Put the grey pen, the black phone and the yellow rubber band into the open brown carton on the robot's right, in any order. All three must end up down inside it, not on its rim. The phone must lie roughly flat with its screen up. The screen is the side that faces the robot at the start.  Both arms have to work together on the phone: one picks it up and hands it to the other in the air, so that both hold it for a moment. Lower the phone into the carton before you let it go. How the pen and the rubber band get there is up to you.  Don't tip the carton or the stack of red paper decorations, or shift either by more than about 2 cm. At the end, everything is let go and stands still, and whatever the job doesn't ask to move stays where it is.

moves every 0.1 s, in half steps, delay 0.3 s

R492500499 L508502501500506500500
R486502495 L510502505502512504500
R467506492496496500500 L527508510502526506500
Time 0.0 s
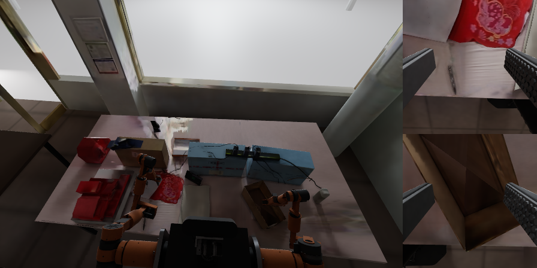C549 R609805359503597523600498493072e624785298 L410800393501600498600499494072e402772342

R453506489496494500500 L541512513503538508500
R433508484494494498500 L555516518505546508500
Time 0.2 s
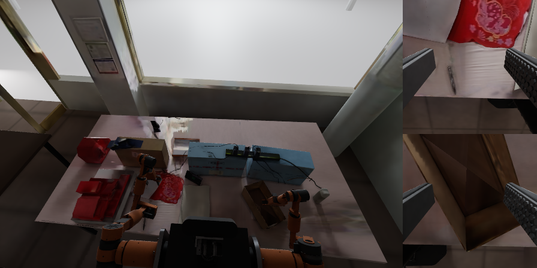C549 R608804359503597523600498493072e624785298 L411800393501600499600499492072e402772342

R419508483494494498500 L563520520507554510500
R411508482494492500500e456504525 L565520520507556510500
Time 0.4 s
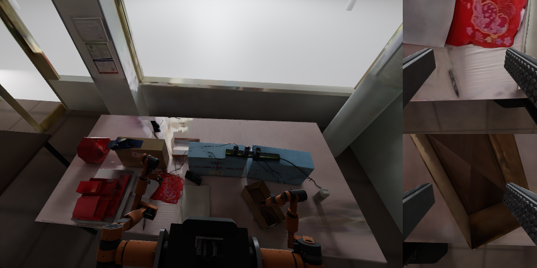C549 R602805357502598522600499495072e620786299 L416801395498600500597502477072e403772342

R409508480494492500500e453502523 L566520522505556510500
R409508482494490498500 L568520522505554510500
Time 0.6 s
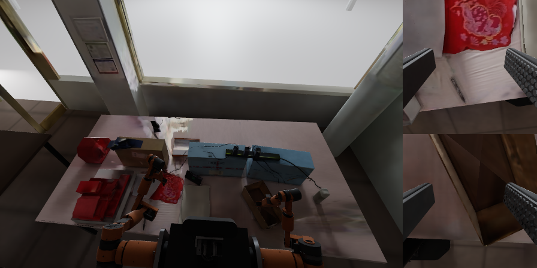C549 R594806356502598519600498496072e615787301 L424804397496600503590505458072e403772343

R407510482492492499500 L568518522507554510500
R409514480492492501500 L566518522507556510500
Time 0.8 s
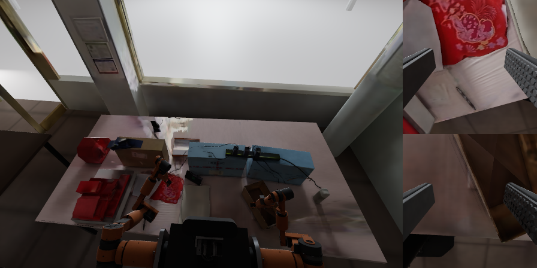C549 R584807354501598517600499499072e610787304 L431807399494600505579508440072e404771344

R409516480494492500500 L566520522507556512500
R411526480494490498500 L566520522505554512500
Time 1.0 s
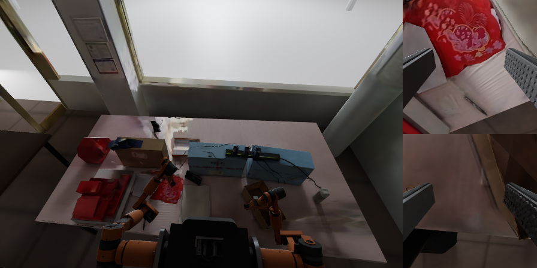C549 R574807352501599515600498502072e603787306 L439809401492599509565512425072e405770345

R415534481492490499500 L568520524505556510500
R421546483492492501500 L568518524507556510500
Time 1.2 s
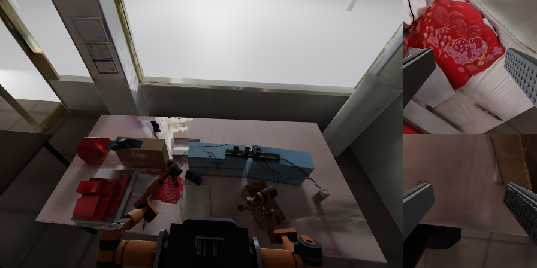C549 R565809350501599513600499505072e596788306 L447811403491599513547515413072e407769347

R427556483492490501500 L566518524507554510500
R437570482492490499494e482510475 L566520524507554510500
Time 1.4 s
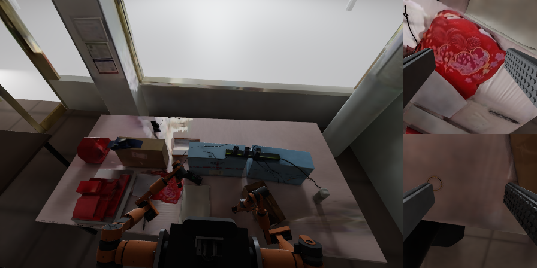C549 R558811349500599511600499507072e592788306 L453813404491598515533517407072e408767349

R445578485492492499494e490510475 L566520524507556510500
R459580489492490499490 L562524526507556510500e534498500
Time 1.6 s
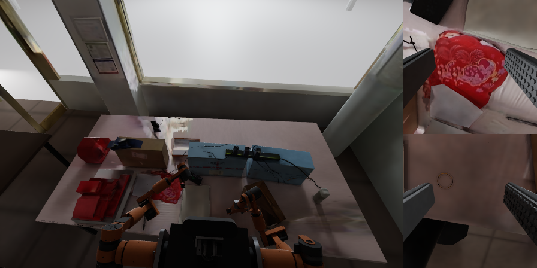C549 R547818347499600508599500511072e587789303 L462815407492598520507521402072e410765351

R469582488492492499494 L558526528507554510500e538504494
R479572491494494498494 L558538530505546508500
